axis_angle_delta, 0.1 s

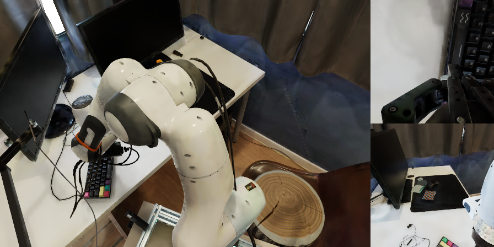R 502 -181 65, -3 1 -100, 85 52 -1, 2. Camera 0 207 1044, 22 -55 -81, -93 -36 -1

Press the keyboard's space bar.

position: -0.6 2.1 0.6; rotation: -0.14 -0.25 -0.96 5.6; gripper: 0.1
